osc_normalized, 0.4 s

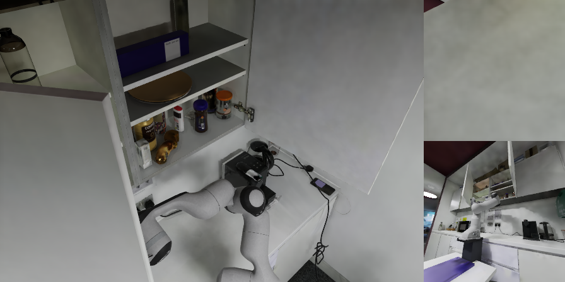R 193 429 681, -35 59 73, 47 78 -40, 8. Camera -359 496 1584, 58 -49 -64, -65 -76 0

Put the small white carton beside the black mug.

[0.292, -0.429, 0.310, -0.418, -0.226, -0.404, -0.72]
